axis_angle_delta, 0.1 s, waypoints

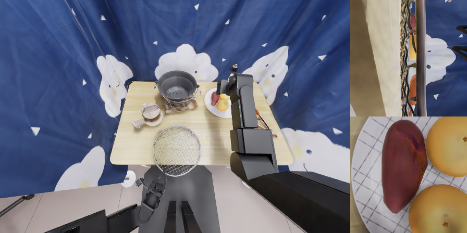R 621 -253 168, 46 -8 -88, -16 -99 0, 72. L 236 75 19, 89 -45 0, -1 0 100, 7. Base. Camera 219 23 638, 48 -1 -88, -2 -100 0

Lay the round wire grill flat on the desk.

right position: 0.0 0.0 -0.1; rotation: -0.17 -0.95 0.26 0.8; gripper: 7.2
left position: 0.0 0.1 -0.1; gripper: 0.2
base: 0.0 0.0 0.1
